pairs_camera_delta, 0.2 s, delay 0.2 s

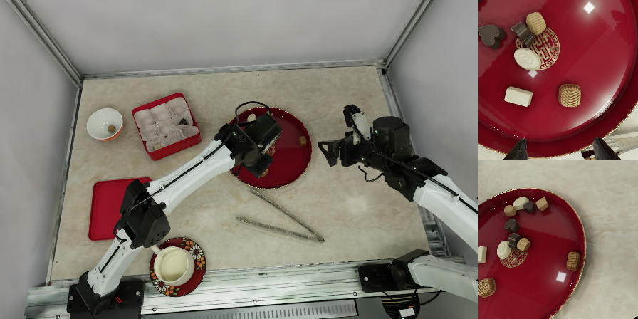R 263 -52 832, -44 -33 83, 89 -30 35, 90. L 50 5 897, 22 16 96, 75 61 -27, 50. Camera 927, 0 -40 -92

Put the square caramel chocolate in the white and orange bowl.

R: position x=+0 y=+0 z=+0 rotation rx=+0.1 ry=+0.0 rz=+0.0 | L: position x=+12 y=+19 z=+22 rotation rx=-1.7 ry=-1.5 rz=+1.5 grip=+1
